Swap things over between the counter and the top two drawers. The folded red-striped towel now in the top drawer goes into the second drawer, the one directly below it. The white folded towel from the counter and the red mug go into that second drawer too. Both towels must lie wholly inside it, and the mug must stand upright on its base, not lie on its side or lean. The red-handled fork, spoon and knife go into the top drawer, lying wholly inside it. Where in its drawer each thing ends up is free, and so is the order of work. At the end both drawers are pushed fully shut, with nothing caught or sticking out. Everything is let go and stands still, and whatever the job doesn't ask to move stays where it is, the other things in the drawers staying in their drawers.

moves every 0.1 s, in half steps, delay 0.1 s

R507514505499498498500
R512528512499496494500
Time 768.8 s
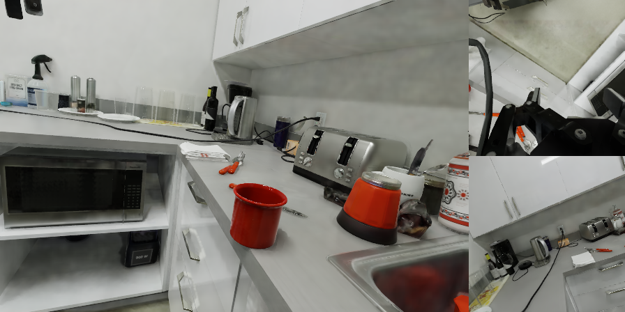C513 R400478367508599508417503556088e380406242

R532568529497488486494
R550602547496480478494
R566636561494474470491
R577656571493470468500
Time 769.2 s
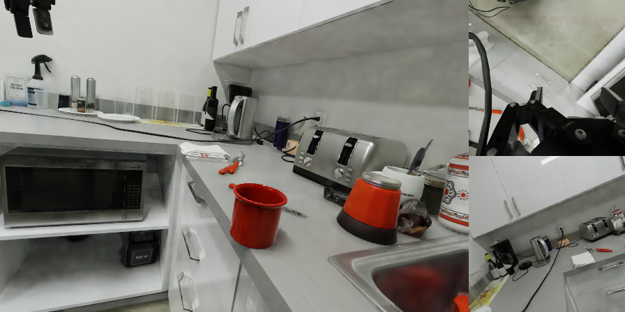C513 R405489371516598507415511551082e382405248

R582666576492468466491
R581668579490468467495
R579666579493468468491
R574666584493470468495
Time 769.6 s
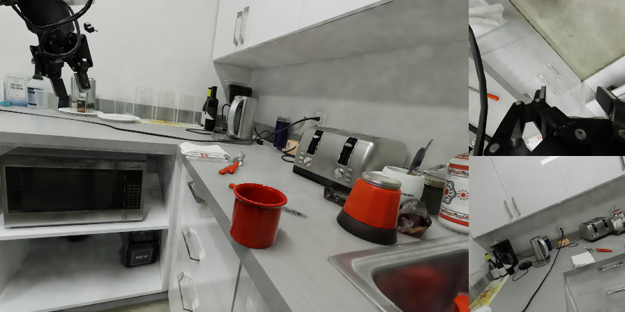C513 R417513380534594506411529535071e388404266

R573664585494470470491
R570664588495472471495
R571664595495472471492
R573666600497472470495
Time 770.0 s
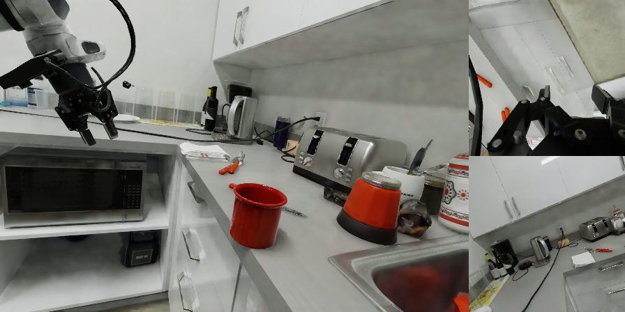C513 R428537388549587509414547519062e399410288

R576670601497472470491
R575672604497472470495
R574672602497472470491
R575672604495472467495
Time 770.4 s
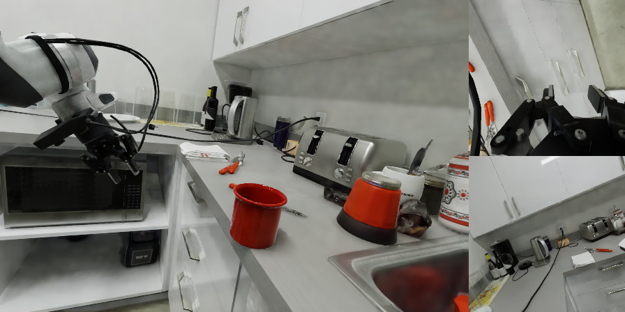C513 R439561398559579514420559505052e408424309

R579670602496472464491
R580668604497472462495
R580668604497472462491
R581666603498472463495
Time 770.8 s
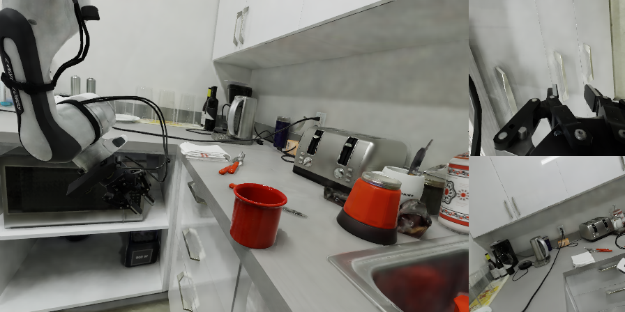C513 R450586408569570520431571490042e412445326

R574650597499474465493
R568634589500476469500
R550598576501480475500
R538568564504486480500
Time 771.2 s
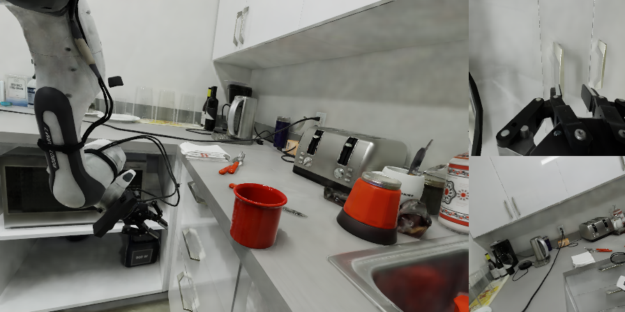C513 R459607417575561527443579481035e412467335

R525532550505490487500
R516508541504494489500
R510494531503494492500
R508490525503496492500
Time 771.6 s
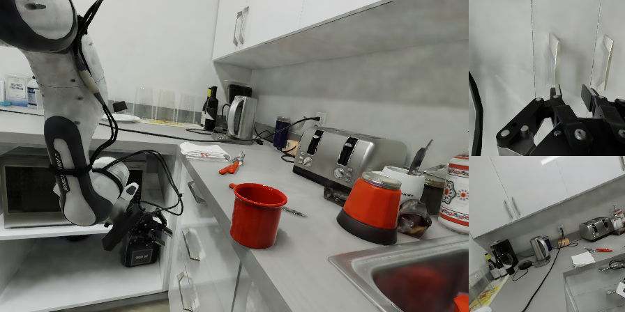C513 R461613421576558529446582480035e412477337

R507490519501496493500
R508492516502496495500
R506496513
R504498507
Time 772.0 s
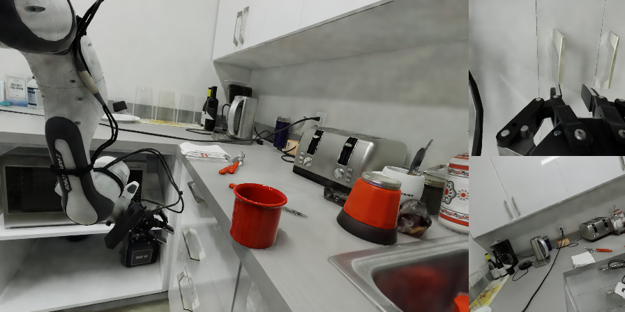C513 R462611423577556531448583480035e411477337

hold
hold
hold
hold
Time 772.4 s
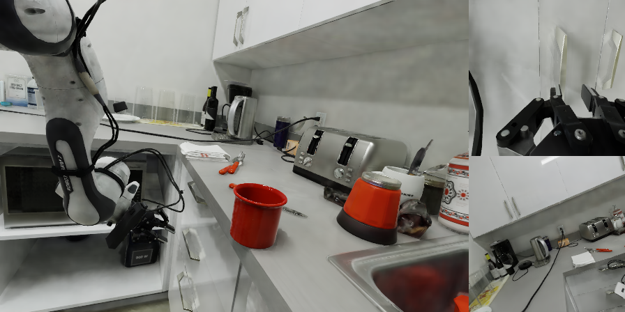C513 R463611423577555531448583480035e411479337

hold
R512508503
R526516507
R549534518
R569552527
R569558528
R562560527
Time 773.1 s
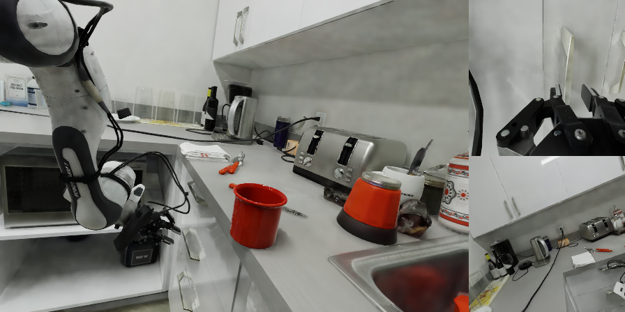C513 R470615426579553531450585480035e413484337

R547550524499498507500
R534540524499498507500
R518528518499498507500
R509518514499500507500
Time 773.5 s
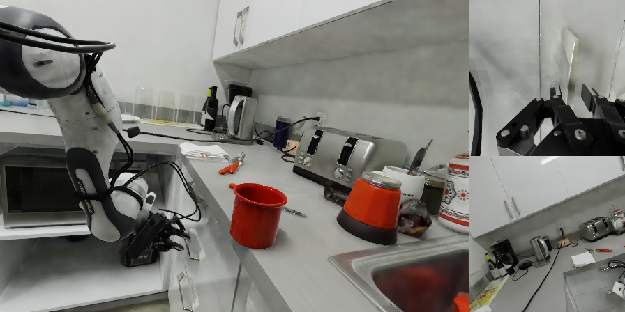C513 R477620428579553531451585480035e416493336

R503514510499500507500
R500510504499500507500
R499510503499502507500
R498510501500502509500
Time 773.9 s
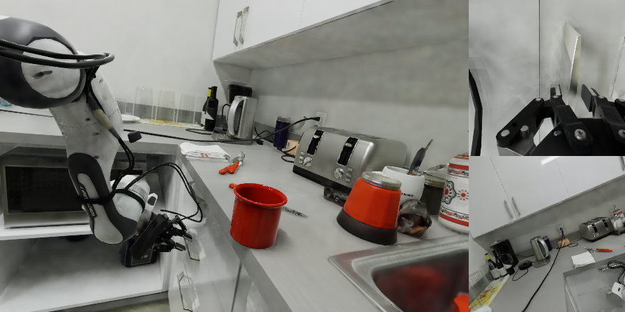C513 R477621429579553532451585479035e417495336

R500508500499502507465
R501508497499502507465
R501506497500502504468
R499504498499502503478
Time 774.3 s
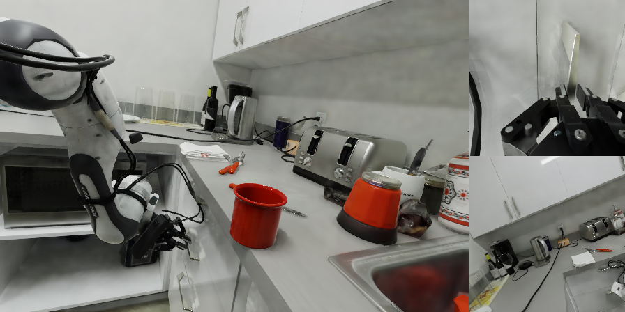C513 R477621429577555531449583480013e417495335

R482500491500502500486
R468500484500502500486
R432500471500500500486
R394500456
R355500440
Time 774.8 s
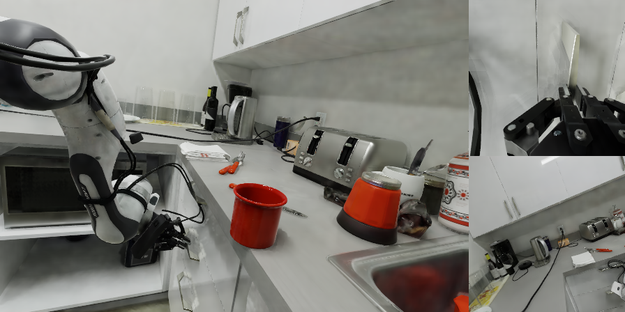C513 R476621428577555531449583480014e415494336

R326500427
R310498421
R302498418
R304498418
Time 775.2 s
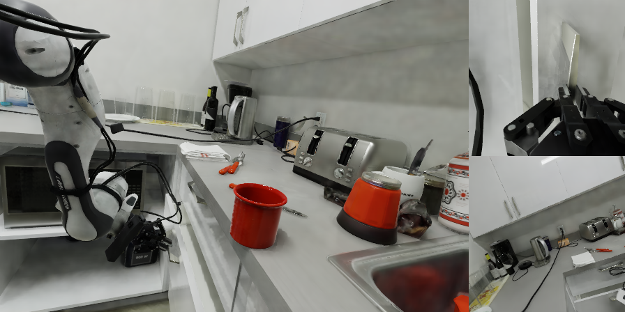C513 R457621421579554530450584480014e408487338

R308498420
R313498422501498506490
R318498424501498506490
R321498425503498505490
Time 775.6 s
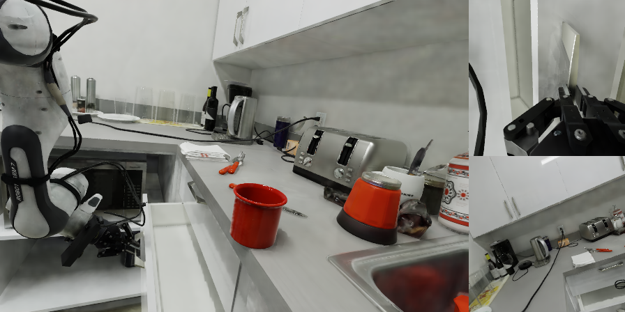C513 R434621412579554529450584479014e397480340

R324498426503496505490
R326498427504496505490
R329496428504496505490
R331496427504496505490
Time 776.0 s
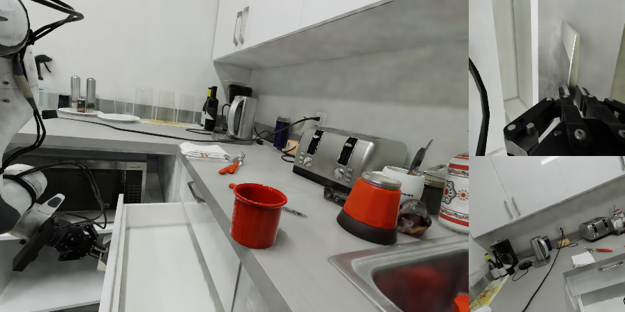C513 R413621404579555529449584479014e388477340

R332496429504496503490
R345496433
R359496440
R392496452505498502490
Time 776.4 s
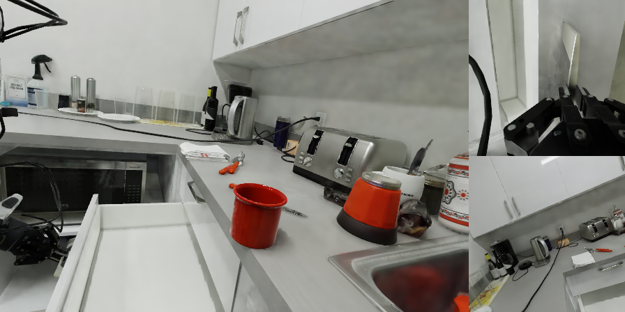C513 R391621395578556529449583478014e378477339

R424496463505498502490
R458496478506498499490
R483496488506498499490
R496496493508500498490
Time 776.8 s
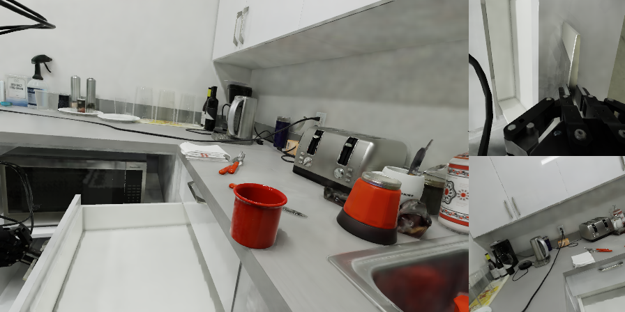C513 R381622391577557529448582477014e373476338

R499496494508500498490
R499496494508500498520
R499496494508500498520
R499494494506500499520
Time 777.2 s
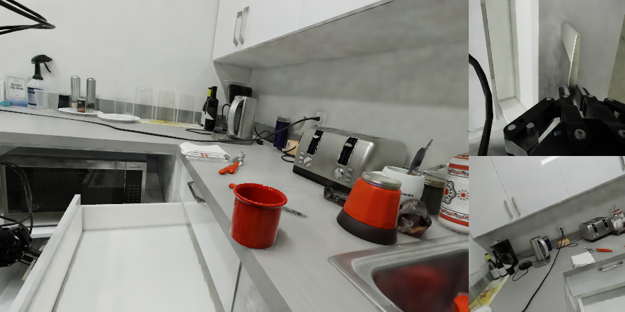C513 R381622391577557529447582479022e373477338

R500492496505498497512
R503490501
R506488504503496496500
R509488505
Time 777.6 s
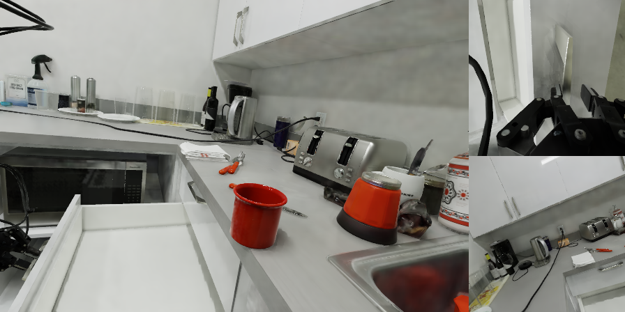C513 R380622390577557530447582480034e373477338

R508488503
R505490502
R503490501
R501492502
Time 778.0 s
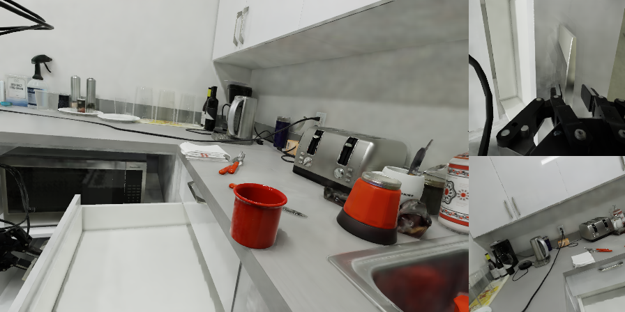C513 R381622390577556531448583480034e373477338

R500494500
R500496500
hold
hold
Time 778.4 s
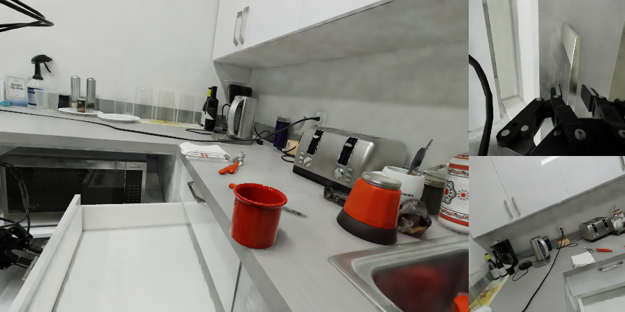C513 R381621391577555531448583480034e372476338

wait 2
R487494495
R473484491
R453456481
R438430473499502498500
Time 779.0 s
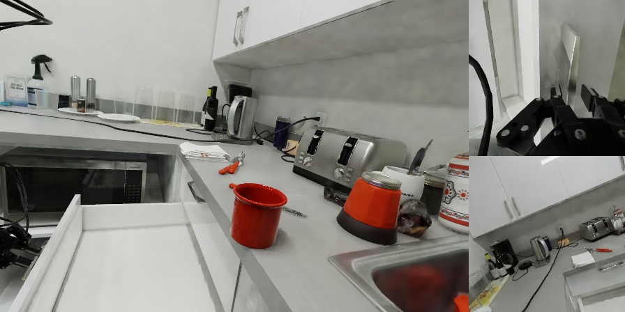C513 R379619390577555533449583479034e371473337

R456386475501504493500
R480352483503504488500
R517326494504504485500
R542312500503504483500
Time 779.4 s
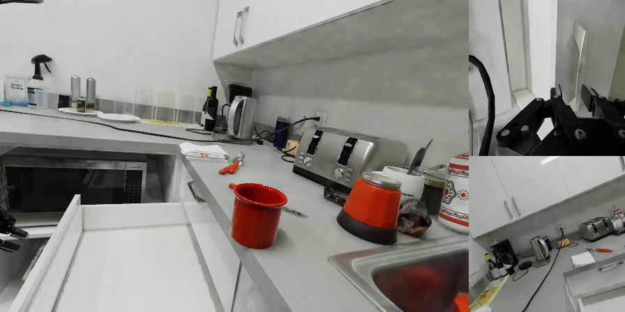C513 R373602390579550535453587483034e369463334

R581326512500504482500
R613344521499504480500
R649386532499506480500
R670422544499506480500
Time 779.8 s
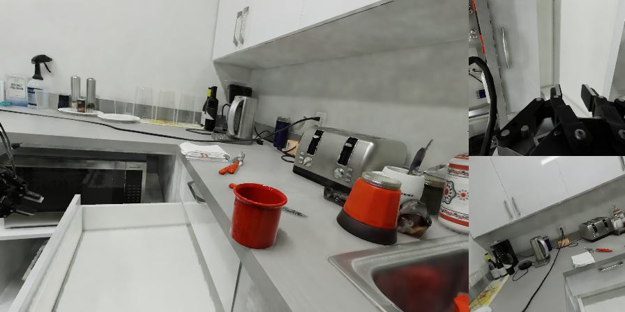C513 R386578395584540536462592488034e372448329

R680456555499502480500
R679480562499500480500
R675496566498498483500
R670502571499498485500
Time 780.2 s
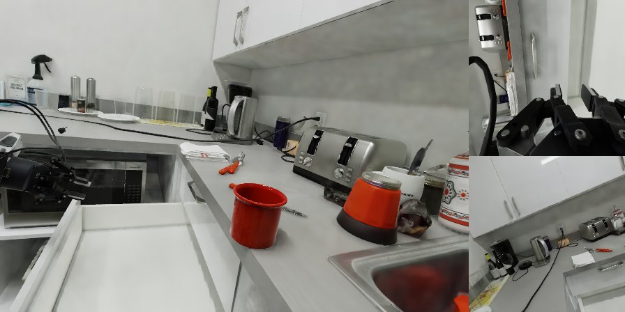C513 R415569403589527536474596493034e380444328

R667508577499498485500
R666512581499500485500
R664518585500500487500
R662522586498500487500
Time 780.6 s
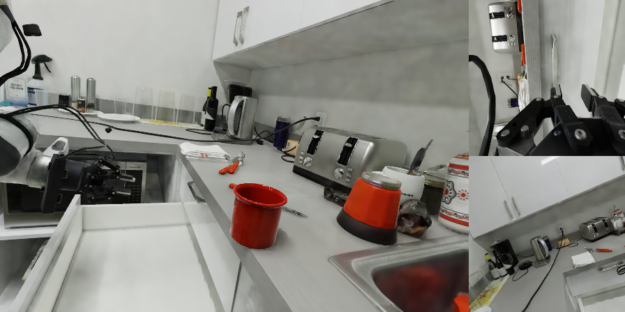C513 R441565412591518537483598496034e387447331

R647530582497500490500
R635536576496500493500
R619542571
R608546567
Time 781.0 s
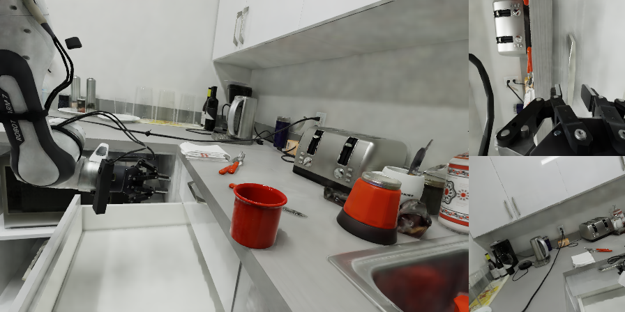C513 R462565420592512537488599498034e395454334

R589546559494498501500
R574544551494498501500
R556542542495498503500
R544538536495498503500
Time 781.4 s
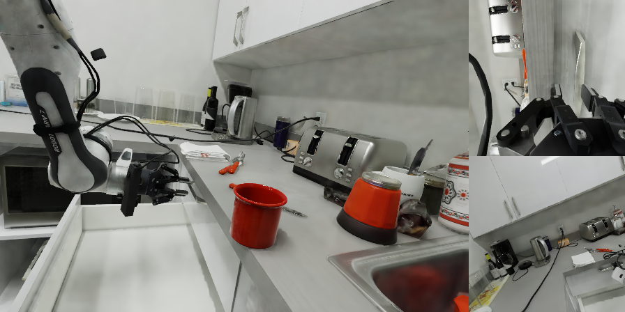C513 R474567426592511537488599498034e399459336

R530534530493498504500
R521526525494498501500
R518522523494498501500
R519522520
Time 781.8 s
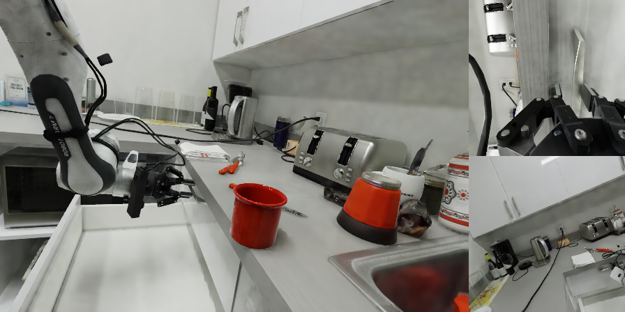C513 R476569427592512537488599498034e401462336

R516522519494500501500
R515522517494500501500
R511520514496500502466
R507518510496500502466
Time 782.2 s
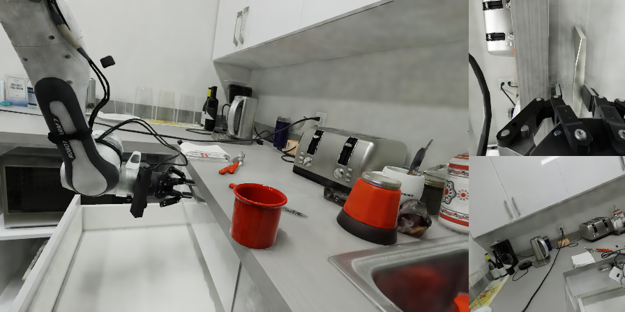C513 R478570429592513537488599496031e402463337

R501512506498500501469
R497504504500500500479
R497498504500500500485
R497498504500500500485
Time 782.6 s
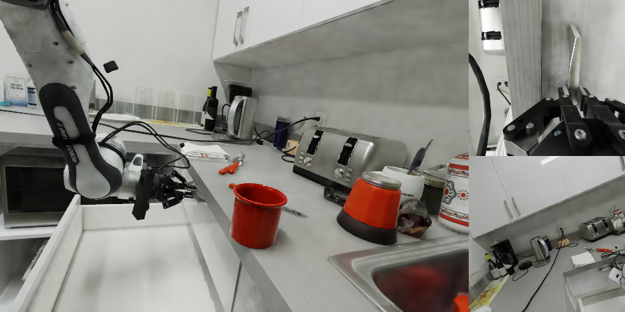C513 R478572429592513537487599495015e402465337

R497498504500500500485
R497498504
R497498504
R497498504
R497498504
R497498504
R497498504
R497498504
R497498504
R497498504
R497498504
R483498497
R470498493
R430498476
R394498461
R353498445
R323498433
R303498425
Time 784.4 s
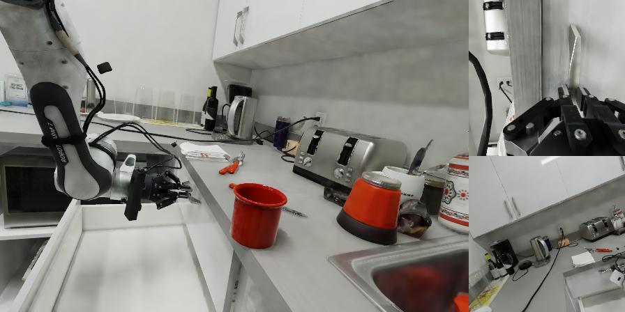C513 R470572425593511535490599495015e399463337

R295498422501496506490
R298498423501496506490
R303498425501494506490
R311496428503494505490
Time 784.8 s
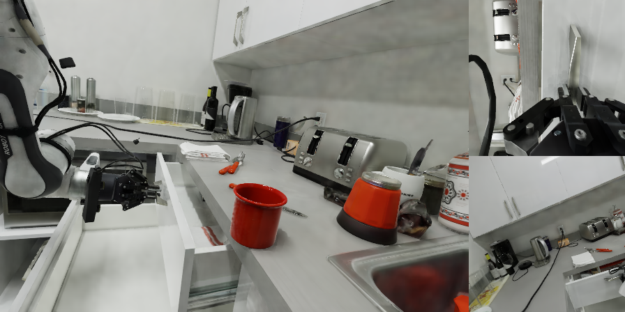C513 R446572416593511534490599494015e389458336

R316496429503494505490
R322496431503494505490
R324496432503494505490
R336496438503494505490
